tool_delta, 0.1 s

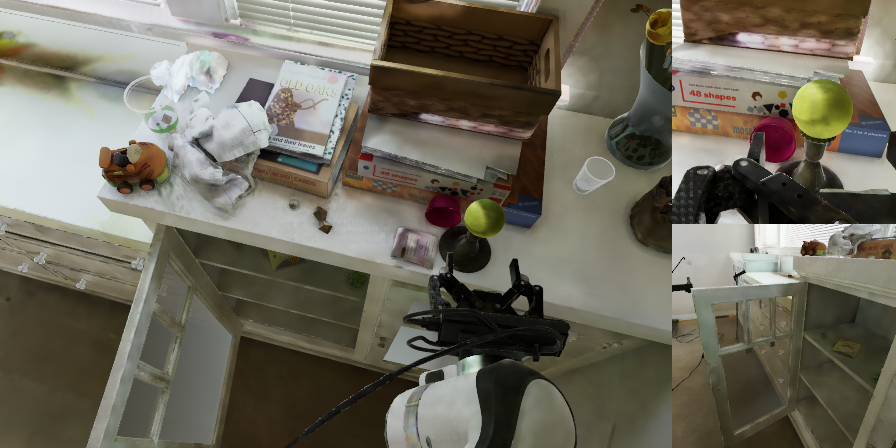R 217 591 252, 15 22 97, 99 -7 -13, 88. Camera 1112, 0 89 46, 100 0 0

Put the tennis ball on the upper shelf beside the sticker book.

R500508510498501499499
